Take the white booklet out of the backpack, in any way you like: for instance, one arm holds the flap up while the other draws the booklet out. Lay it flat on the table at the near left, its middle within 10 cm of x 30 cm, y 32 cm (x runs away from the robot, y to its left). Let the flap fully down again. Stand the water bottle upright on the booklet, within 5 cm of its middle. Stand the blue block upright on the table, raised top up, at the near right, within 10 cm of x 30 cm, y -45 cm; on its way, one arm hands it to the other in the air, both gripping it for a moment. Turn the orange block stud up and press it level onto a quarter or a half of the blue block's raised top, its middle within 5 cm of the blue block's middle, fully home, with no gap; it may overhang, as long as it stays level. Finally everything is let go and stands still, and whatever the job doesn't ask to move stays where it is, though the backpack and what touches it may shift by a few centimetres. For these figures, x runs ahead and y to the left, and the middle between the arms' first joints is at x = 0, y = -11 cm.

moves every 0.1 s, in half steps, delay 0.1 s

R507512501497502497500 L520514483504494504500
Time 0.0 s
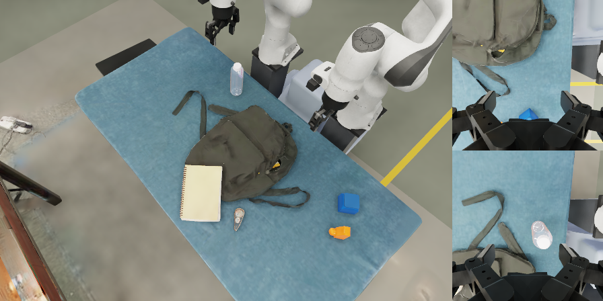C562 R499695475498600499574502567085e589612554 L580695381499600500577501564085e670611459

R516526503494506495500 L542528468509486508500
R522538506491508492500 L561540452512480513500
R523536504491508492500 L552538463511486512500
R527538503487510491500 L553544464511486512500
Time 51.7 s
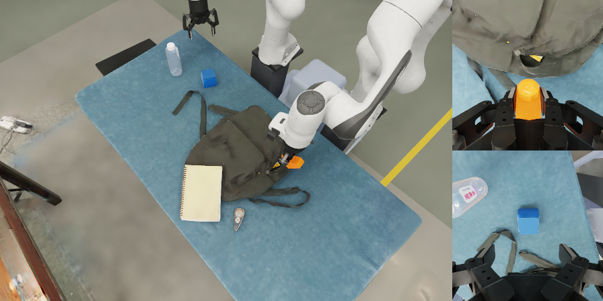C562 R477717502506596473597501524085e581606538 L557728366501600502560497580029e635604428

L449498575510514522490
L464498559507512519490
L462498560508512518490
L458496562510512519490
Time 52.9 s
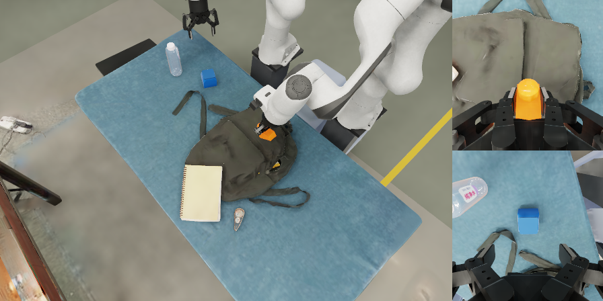C562 R477717502506596473597501524085e581606538 L535726396483596523575498566029e634604431

L444508560511512518490
L453510544508510512490
L446512543508510512490
L439512545509510514490
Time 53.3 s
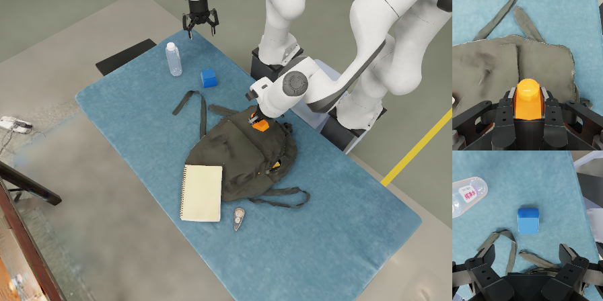C562 R477717502506596473597501524085e581606538 L530725407479593530579498561029e633604431

L431512554514512515490
L443514540509510511490
L443516543510510509490
L441514549512510511490
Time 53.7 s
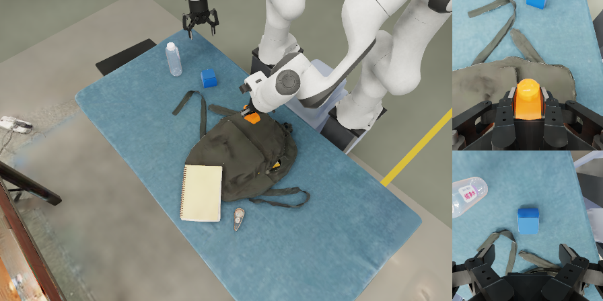C562 R477717502506596473597501524085e581606538 L522725415475590537582499557029e629605431

L434512559516512512490
L446512543510510509490
L443514546512510508490
L439512550513512509490
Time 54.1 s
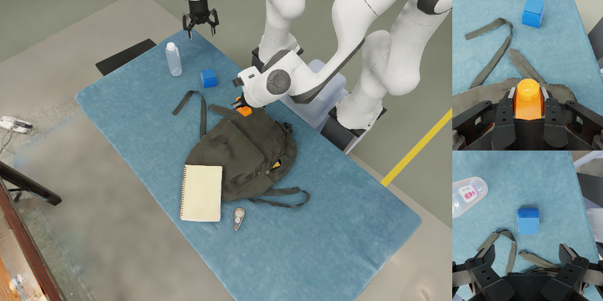C562 R477717502506596473597501524085e581606538 L516725424474586544585500552029e624606431

L431512559516514512490
L443514543513510509490
L442516545513510509490
L438514549516510509490
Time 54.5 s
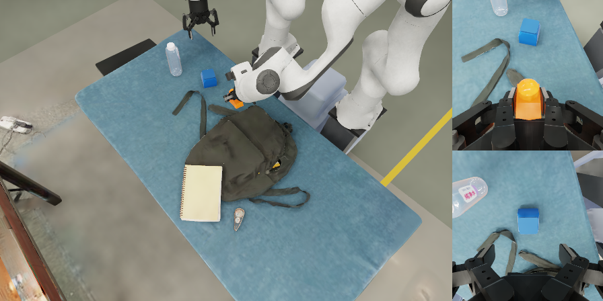C562 R477717502506596473597501524085e581606538 L509725433473581552589499546029e619607431

L433512558518512510490
L443514543513508509490
L440516546513508509490
L436516551515510508490
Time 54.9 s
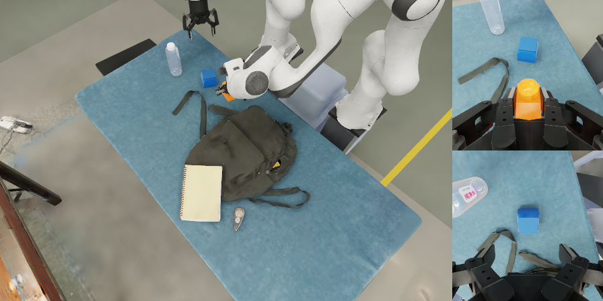C562 R477717502506596473597501524085e581606538 L501724444474576560591499541029e612610431

L431512559518512510490
L442514545515508508490
L440518546515508508490
L439522553516510509490
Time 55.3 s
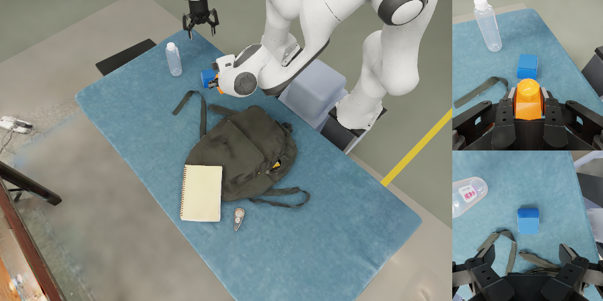C562 R477717502506596473597501524085e581606538 L495724453476570567594499535029e605613430

L434522562519512509490
L445522547515508508490
L445528550513508506490
L445534556515508508490
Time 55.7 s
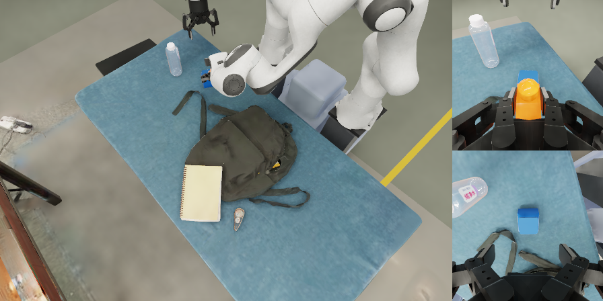C562 R477717502506596473597501524085e581606538 L489725463479564574596499529029e598617430

L443536567517508507490
L453532550513506506490
L455540551509502505490
L456546555504498504490
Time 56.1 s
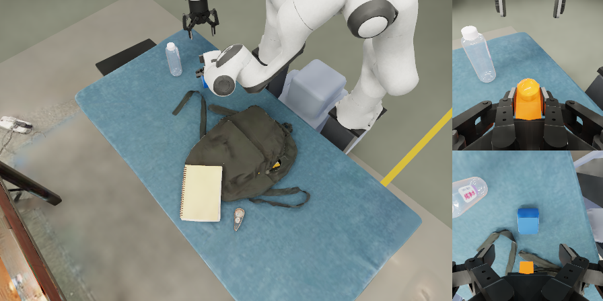C562 R478717502506596473597500524085e581606538 L484728472481559579597499524029e593621430

L457550563
L462544549499496504490
L463548548499496504490
L464546540499494504490
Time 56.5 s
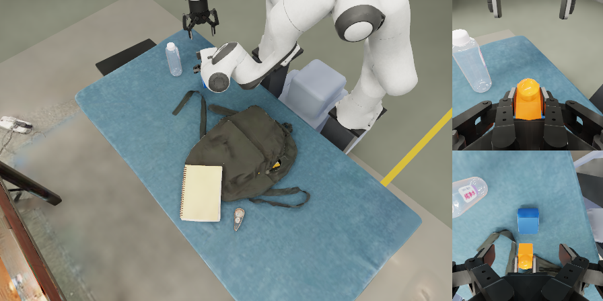C562 R477717502506596473597500524085e581606538 L481733483483557580597498522029e587626432

L464546535499494504490
L465544530499494504490
L466540526499494504490
L467536519499492504490
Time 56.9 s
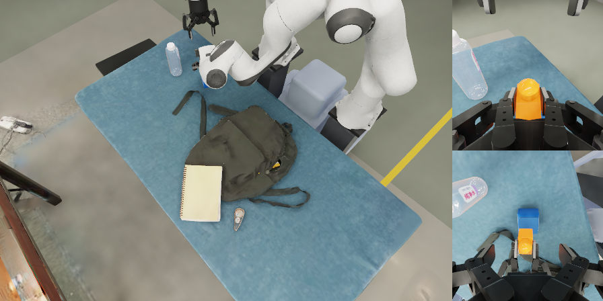C562 R477717502506596473597500524085e581606538 L480737490483557580598498522029e584629434

L472528507499492504490
L476530497499494504490
L478532491499494504490
L478534489498494506490
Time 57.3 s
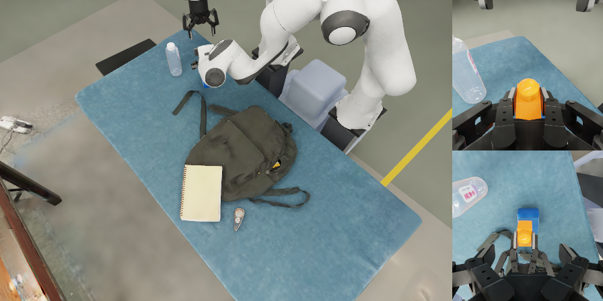C562 R477717502506596473597500524085e581606538 L479739493483557580597498522029e582631435

L481538488498494506490
L481538488497494503490
L480534490497494503490
L480528490499494504490
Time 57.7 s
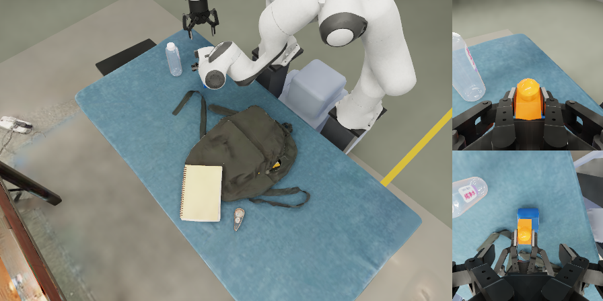C562 R477717502506596473597500524085e581606538 L479742492483557580597498522029e581632435

L480522490499494504490
L480520490498494506490
L480518490498492506490
L482516490499492504490
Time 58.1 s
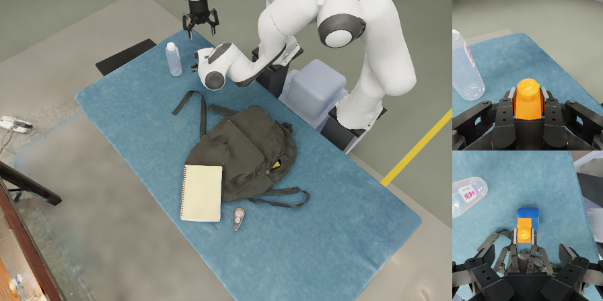C562 R477717502506596473597500524085e581606538 L478742492482557580597499523029e580633435

L485516492497494503490
L491512495
L493506496
hold
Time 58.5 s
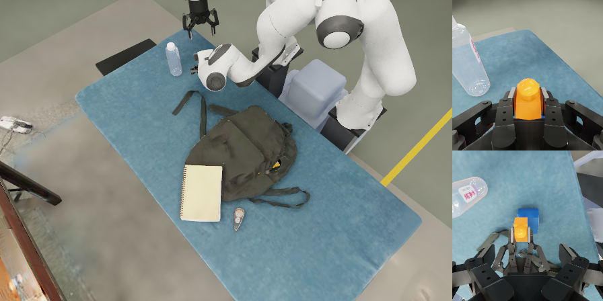C562 R477717502506596473597500524085e581606538 L476745491479558579597500525029e580634435

L499496499
L501496499
L503496500
L504498498
L504498498
L504498498
L504498498
L503498500
L504498501
L504504498
L505510497
L504516496500502500490
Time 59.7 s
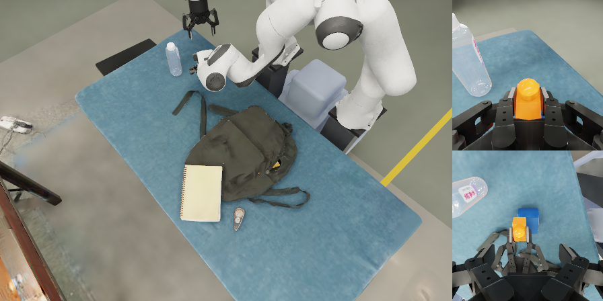C562 R477717502506596473597500524085e581606538 L476744491479558579597500526029e579634435

L505520494
L505524497
L504524498
L503524500
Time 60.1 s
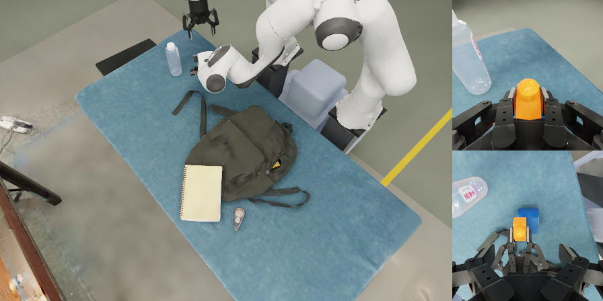C562 R477717502506596473597500524085e581606538 L476747490479558579597501525029e579635434

L501522501
L499522501
L497522500
L497518500
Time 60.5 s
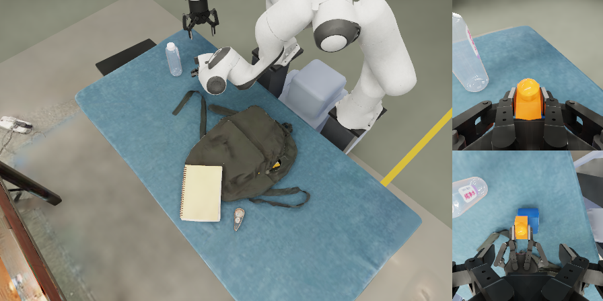C562 R477717502506596473597500524085e581606538 L477749491480558579597500525029e578636434

L494514500
L494510500
L493506502
L493506502
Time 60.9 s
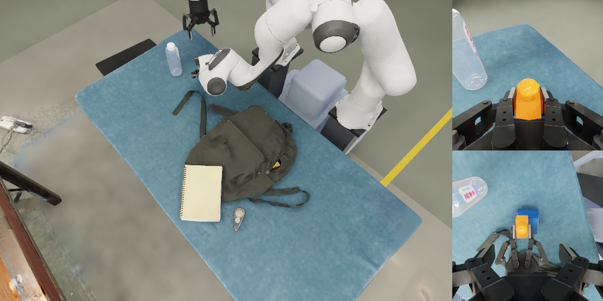C562 R477717502506596473597500524085e581606538 L477750491480558579597500525029e578637434

L493506502
L493506502
L494504500
L494504500
L496502499
hold
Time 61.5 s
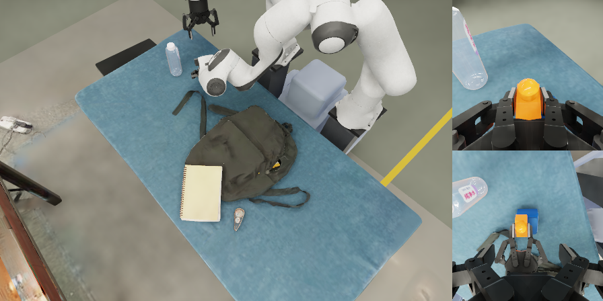C562 R477717502506596473597500524085e581606538 L476751491480558579597500525029e577637434

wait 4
L500502500
L500508500
L499512499
L497516497
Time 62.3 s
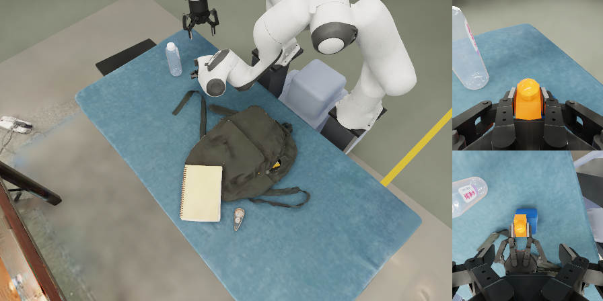C562 R477717502506596473597500524085e581606538 L476751490479558579597501525029e577638434

L496518496
L494518498
L494518498
L494518498
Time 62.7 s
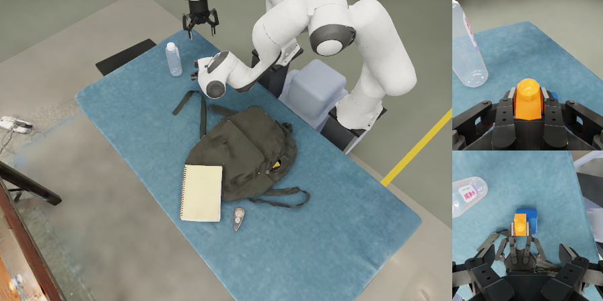C562 R477717502506596473597500524085e581606538 L476753490479557579597500525029e576639434

L497516497
L498516496
L500516497
L500516497
L500516497
L500516497
L500516497
L500516497
L500516497
L501516496
L501516496
L501516496
L501516496
L501516496
L501516496
L498506496500500500523
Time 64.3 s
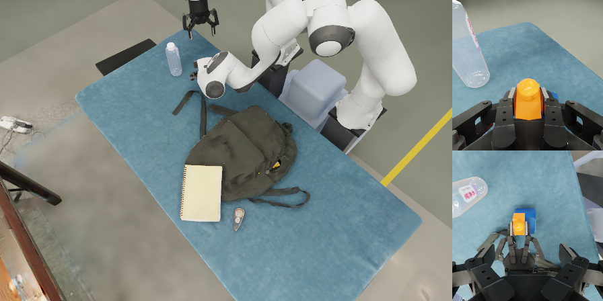C562 R477717502506596473597500524085e581606538 L475753490479557579597501525029e576640434

L494498495500498500523
L494498495500498500523
L494498495500500500515
L497496497
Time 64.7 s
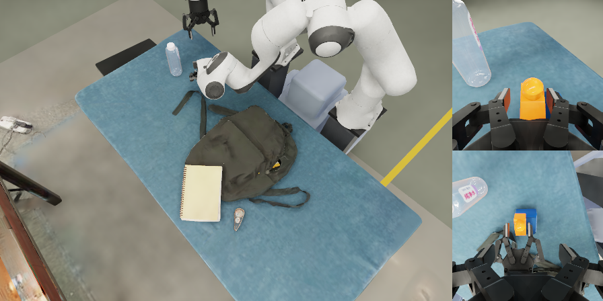C562 R477717502506596473597500524085e581606538 L474753489479557579597501526052e575640433

L500494500
L500494500
L501494501
L506472481
L512450462
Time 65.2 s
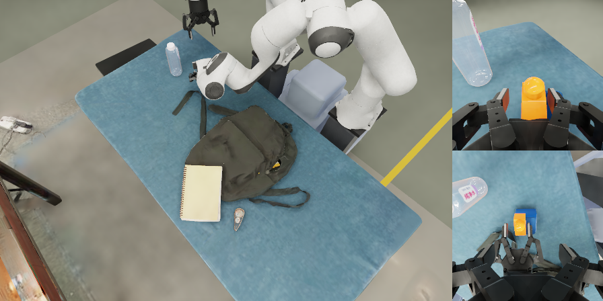C562 R477717502506596473597500524085e581606538 L474753489478557579597501526052e576640433

L519428445
L525430450
L539430447487512502500
L553436446473520506500
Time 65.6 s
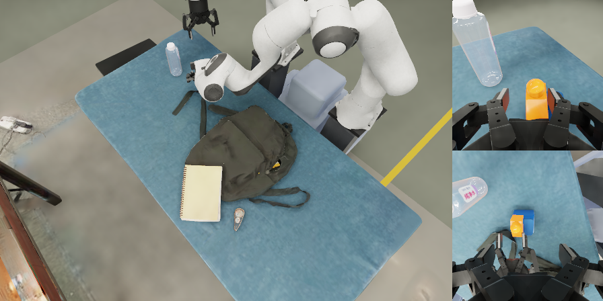C562 R477717502506596473597500524085e581606538 L472747483477556580596503526052e577637431

L562438443464526508500
L567438439458530511500
L571440435455530511500
L573444433454532510500
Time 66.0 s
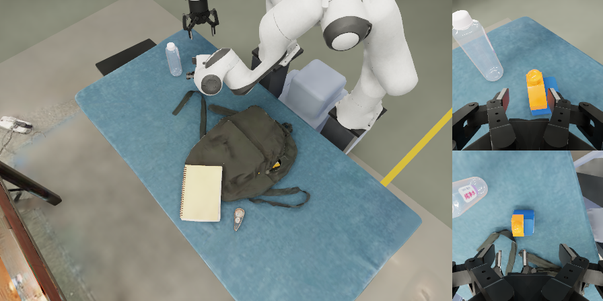C562 R477717502506596473597500524085e581606538 L475739473482568571598515510052e584630431

L574450432454532510500
L574452432455532511500
L574454432457532510500
L574456429457532510500
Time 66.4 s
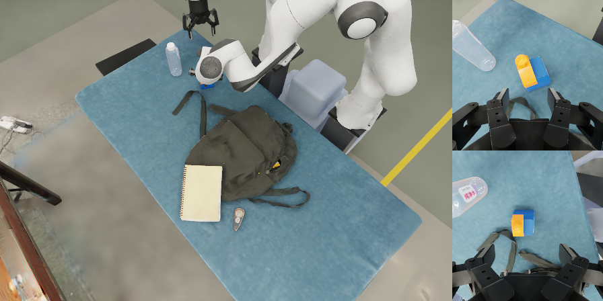C562 R477717502506596473597500524085e581606538 L481733464488581557597522489052e591623433

L574456426457534510500
L574454426457534510500
L574454426457534510500
L574452429455536508500
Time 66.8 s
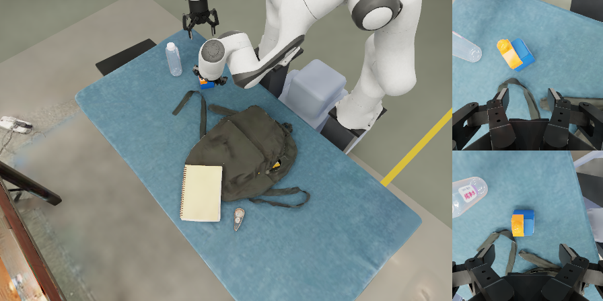C562 R477717502506596473597500524085e581606538 L487728453491591540592523467052e598617434

L574452429456536507500
L572452428458536505500
L574452426459536504500
L575454425459536504500
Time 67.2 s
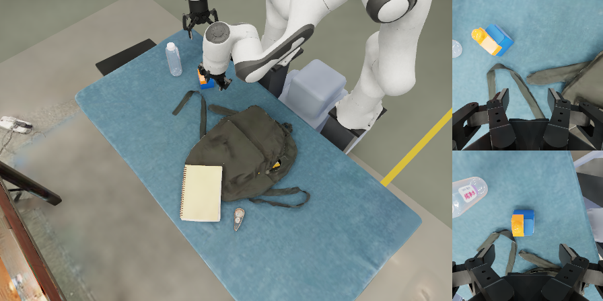C562 R477717502506596473597500524085e581606538 L492723443493598521582518446052e605613435

L579456426460536502500
L582458426459538501500
R516506479493486496473 L586462427460538500500
R530512460485472492473 L588464428462538498500
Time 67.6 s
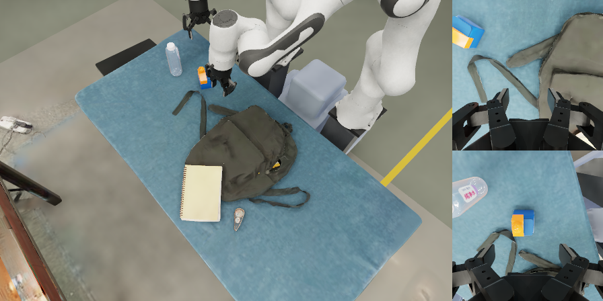C562 R478717502506596473597500524084e581606538 L497718433493600504571508430052e612610435

R544518445478460491475 L592470429461538495500
R547522441475454492491 L593474428461538495500
R550522440474452493500 L598480429461538495500
R552522442473452495500 L599486430463538494500
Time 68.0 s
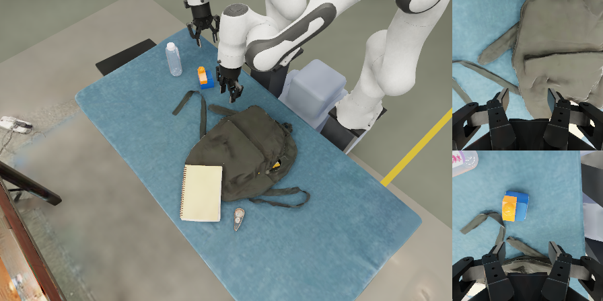C562 R485719493518592464590500544058e577605540 L506715421493598483552489416052e620607435

R553520440469454496500 L601490432463538494500
R555518442467454498500 L599492433466540494500
R558518444466456499500 L598494432466540494500
R560518444465456501500 L598496432467540492500
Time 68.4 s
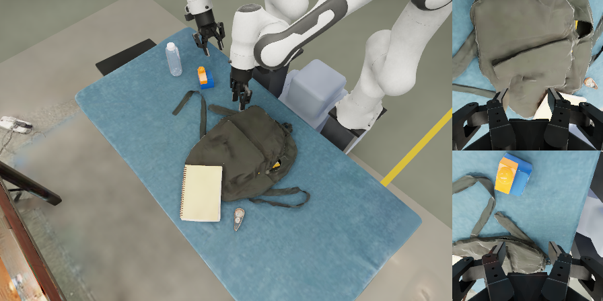C562 R492720484528585456580505560058e572605541 L515715413493594468535472411052e627605435

R562520445463458502500 L598496432467540492500
R563520447462460504500 L598496435468540491500
R565522448461462505500 L597496436470542489500
R565522448461462508500 L597496436471542488500
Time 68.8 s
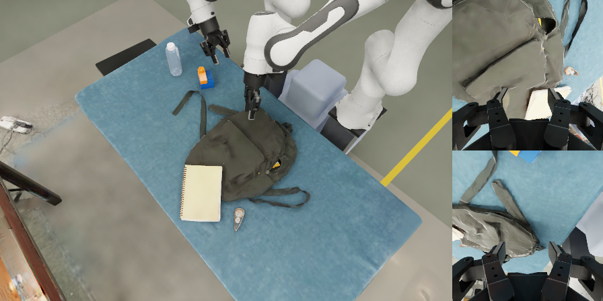C562 R501722474539575446564521574058e567604542 L526716401490587452511453412052e636604435

R565524451459464509500 L597496436471542488500
R565524451458466511500 L595496438471540485500
R564528452457468512500 L597496439472540483500
R564530455457470515500 L596496441472540483500
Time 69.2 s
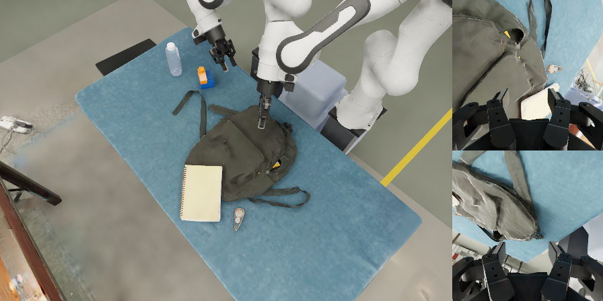C562 R510725465545564438549540577058e562604540 L536717391487580441487440421052e643603436

R563536457457472518500 L594496442473542482500
R561538458456474520500 L596496443475540480500
R559542461456476522500 L594498445475540480500
R557548463457478524500 L594496445476540479500
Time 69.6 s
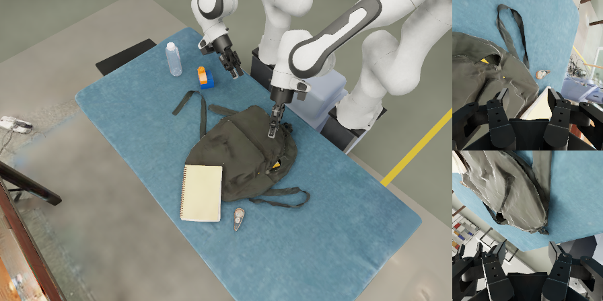C562 R517728457548553430535562570058e556604536 L546717381483572433464432436052e650604437

R553554467459482528500 L595498448477540477500
R552558469461482529500 L593498449477540477500
R549564472462484533500 L592498451479540476500
R547568475462486536500 L591498452479538476500
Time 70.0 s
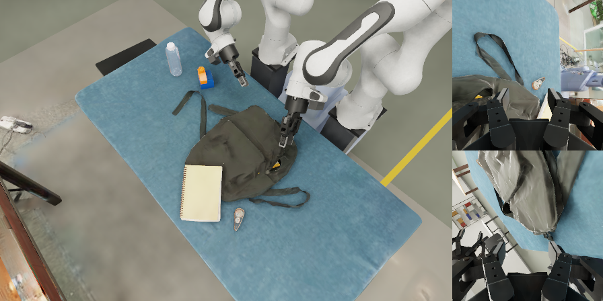C562 R524735451546543423519580557058e548604527 L557718371478566428442432455052e656604438

R536554487476490527500 L569498473485526484500
R535554491480492525500 L562498478486524485500
R531546490482494527500 L556496483488524487500
R529542488482494527500 L554498481488524487500
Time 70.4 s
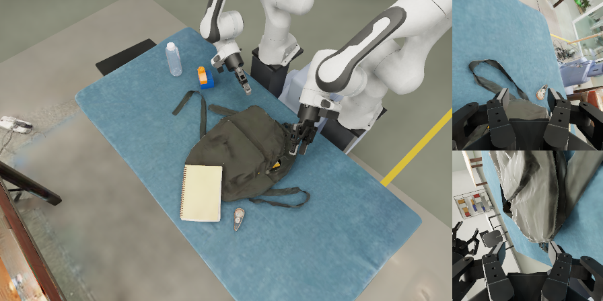C562 R527742448543540419507588547058e542606518 L564718364475563426430436468052e660605440

R528532493487494518500 L546498490492516491500
R527530497490494515500 L542496495494514492500
R524528497491494516500 L535496499494514495500
R521526497491494516500 L535496499494514495500
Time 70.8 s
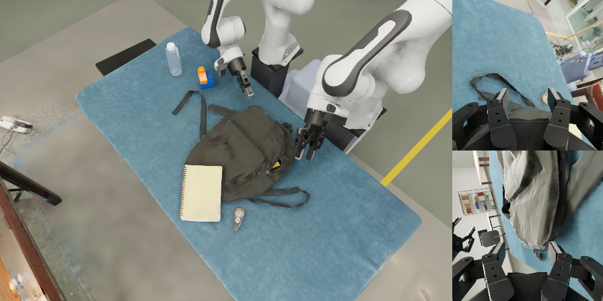C562 R528747447539539416496591540058e538609511 L569718360473561426422441479052e661605441

R521524497492494515500 L537496501496512496500
R521524497492496512500 L536496502496510496500
R520522496494496510500 L533496502497510497500e529510528
R520522496494496510500 L531496504496510499500e527510530
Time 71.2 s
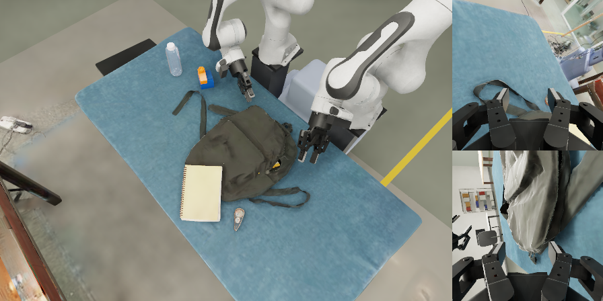C562 R529750446537538415490592537058e536610508 L571719357472561426419444484052e662605441

R520522496494496510500 L530496505496508499500
R520516496496496507500 L522494509497506500500
R517512496499496504500 L516494515
R515508498 L511494518
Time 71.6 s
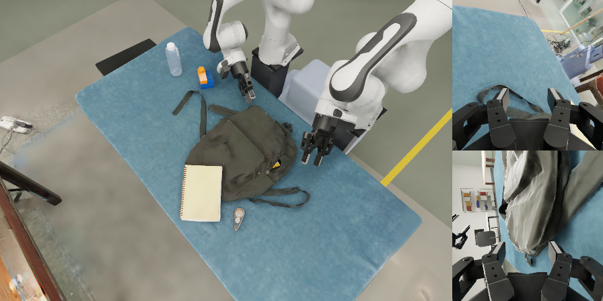C562 R530752446536538415486593535058e535611505 L574719356472561426417446487052e662605442

R514504496 L511492518
R513504498 L512492516
R514504499 L512492516
R514504499 L511492515
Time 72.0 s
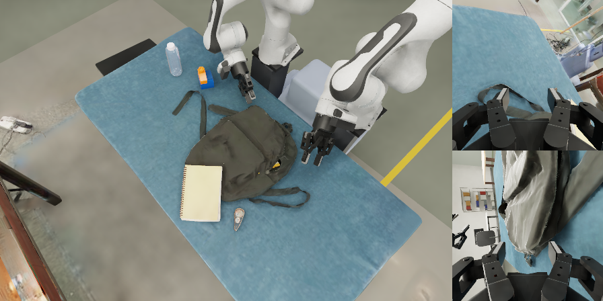C562 R530752446536538415486593535058e535612505 L574719356471561426417446488052e662606442

R510504501 L509492511
R507504501 L506494508
R503502503 L503496503
hold
